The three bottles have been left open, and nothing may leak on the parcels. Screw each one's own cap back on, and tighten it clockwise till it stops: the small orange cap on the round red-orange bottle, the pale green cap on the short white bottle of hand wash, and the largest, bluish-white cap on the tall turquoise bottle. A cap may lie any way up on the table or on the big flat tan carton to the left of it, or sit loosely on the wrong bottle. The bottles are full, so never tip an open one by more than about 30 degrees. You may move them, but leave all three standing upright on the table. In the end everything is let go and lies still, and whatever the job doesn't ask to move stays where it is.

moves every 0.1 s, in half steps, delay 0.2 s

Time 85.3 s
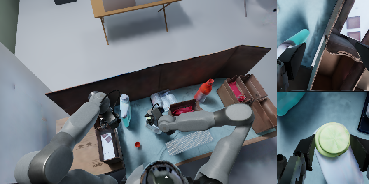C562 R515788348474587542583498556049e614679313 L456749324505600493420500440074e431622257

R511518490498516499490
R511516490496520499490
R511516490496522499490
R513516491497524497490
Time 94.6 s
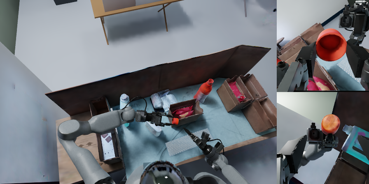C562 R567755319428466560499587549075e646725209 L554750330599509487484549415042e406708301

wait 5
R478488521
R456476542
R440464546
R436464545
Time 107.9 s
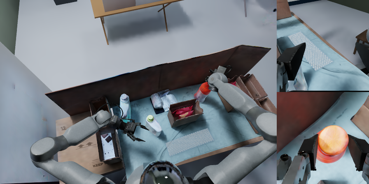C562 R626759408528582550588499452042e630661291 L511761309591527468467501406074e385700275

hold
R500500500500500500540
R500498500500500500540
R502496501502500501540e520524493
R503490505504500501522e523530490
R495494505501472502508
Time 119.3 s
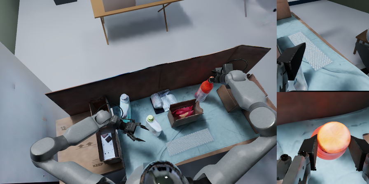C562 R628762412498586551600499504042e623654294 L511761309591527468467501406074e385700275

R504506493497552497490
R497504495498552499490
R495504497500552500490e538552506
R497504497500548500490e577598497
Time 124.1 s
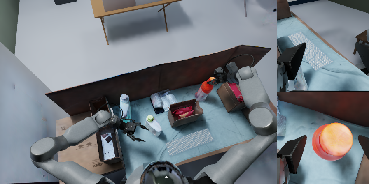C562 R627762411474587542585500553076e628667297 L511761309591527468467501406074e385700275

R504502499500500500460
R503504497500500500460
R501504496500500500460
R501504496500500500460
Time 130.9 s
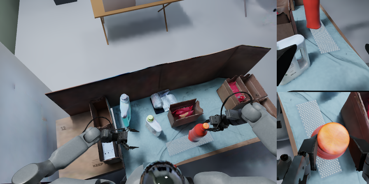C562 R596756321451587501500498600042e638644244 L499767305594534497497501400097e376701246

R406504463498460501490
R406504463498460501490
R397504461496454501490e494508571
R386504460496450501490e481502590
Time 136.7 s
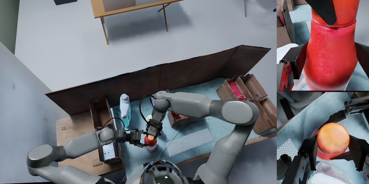C562 R514761305480587454408499538042e596646306 L519774307594534498498502400066e381702268

L503500497
L503500497
L503500497
L503500497
L503500497
L503500497
L503500497
R500504500499516498504 L503500497
R500504500499532498500 L503500497
R500504500500544500500 L503500497
R500504500502550501500 L503500497
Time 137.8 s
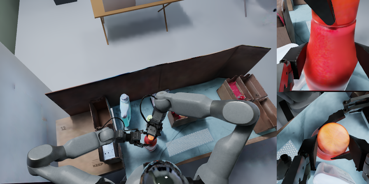C562 R514761305478587456411500545042e598646304 L519774307594534498497502400066e381702268

R500504500500550500500 L503500497
R500504500500550500500e556506469 L503500497
R500504500500550500500e558510468 L503500497
R500502500502550501500 L503500497
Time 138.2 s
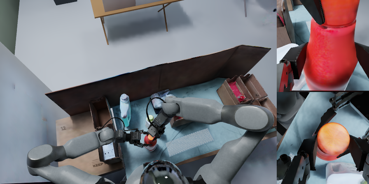C562 R514761306464587466432500573043e607644298 L519774307594534498497502400066e381702268

R500500500502544501500 L503500495
R501498498502540501500 L503500495
R501498498500522500500 L503500497
L503500497
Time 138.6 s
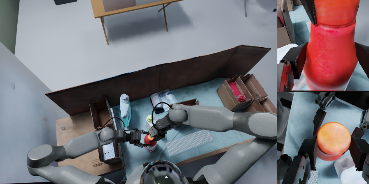C562 R513762306454587481461500592042e616645292 L519774307594534498497502400066e381702268

hold
hold
R500496500499500502540 L501500498498500499533
R500496500499500502540 L501500498498500499533
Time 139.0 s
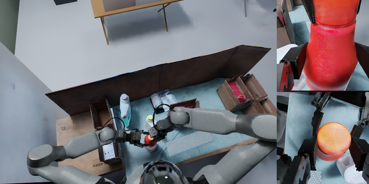C562 R514762306453587484467499594042e618646291 L519774307594534498497502400066e381702268

R502498501500500500540 L499502498500500500528
R502500501500500500529 L497502503500498500511
R510462503500500500517 L459486506
R517422506500500500508 L422472505
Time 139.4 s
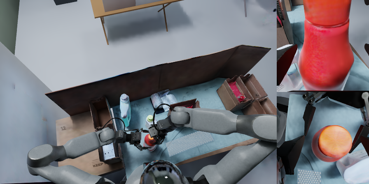C562 R513761306453587484467499594086e619645289 L519774306594534497496501400097e381702266

R519392515 L398462513
R523382516 L389460512
R518398517e533496446 L403466514
R512416516e525500461 L422472515
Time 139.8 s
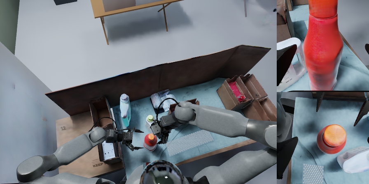C562 R518746306453587482466501594098e623642281 L504769305594534496496500400097e377700252

R506454510 L458484510
R500482506 L485496511
L497498503
L497498503
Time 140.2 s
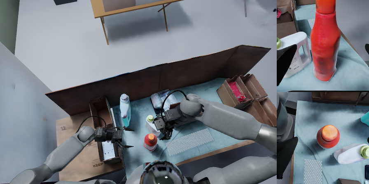C562 R520733308453587484467499594098e627641273 L491764306594534497497501400097e375700239

L497498503
L497498503
hold
hold
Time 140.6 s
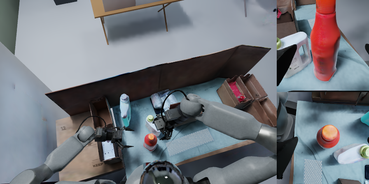C562 R520733308453587484467499594098e627641273 L491764306594534498497501400097e375700239

hold
hold
hold
hold
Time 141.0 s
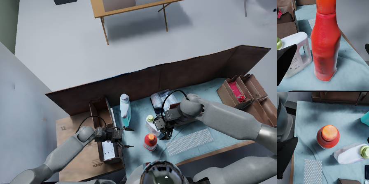C562 R520732308453587484467499594098e627641273 L491764306594534498497501400097e375700239

hold
hold
hold
hold
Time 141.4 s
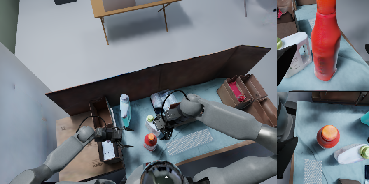C562 R520732308453587484467499594098e627641273 L491764307594534498497501400097e375700239

done
